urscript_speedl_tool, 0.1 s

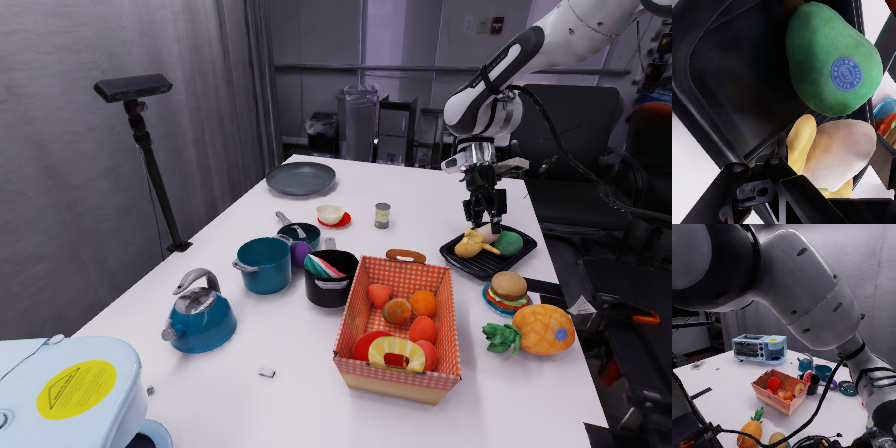R 375 467 743, 8 79 -61, 22 -61 -76, 61. Camera 525, 0 51 86, 100 0 0

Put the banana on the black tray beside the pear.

speedl(in_tool([0.004, 0.008, -0.008, 0.00, 0.00, 0.00]), a=5)
rq_move(48)
